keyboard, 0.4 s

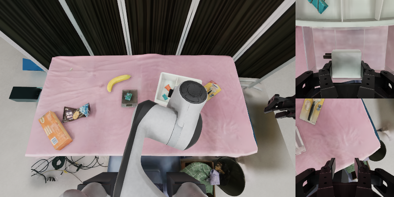R 483 490 134, -1 100 0, 88 1 -47, 35. L 110 625 138, -1 100 1, 97 1 -25, 47. Camera 839, 0 93 36, 100 0 0

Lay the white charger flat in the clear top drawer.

L> f33 x40
